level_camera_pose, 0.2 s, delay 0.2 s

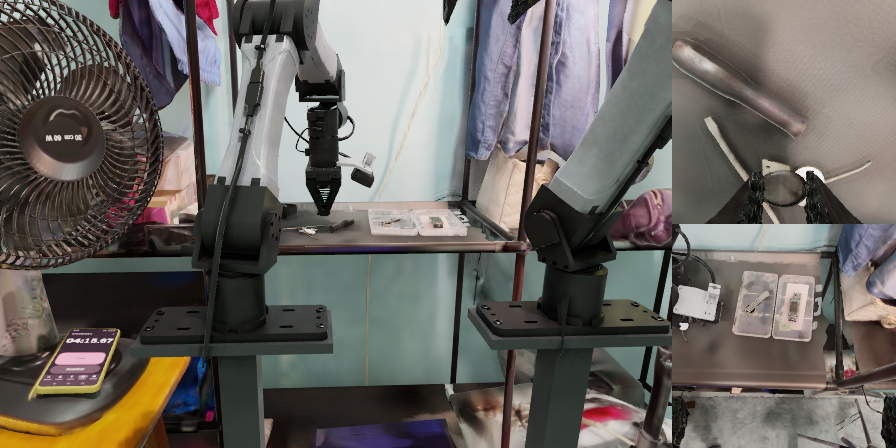R 205 -123 702, -5 72 69, 100 0 7, 94. L -23 201 884, 1 100 9, -2 9 -100, 23. Camera 251, 0 25 97, 100 0 0
R551469425495572569600500507094 L494550471501600509498509400023

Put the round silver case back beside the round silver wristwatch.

L510540474510598516511515402019
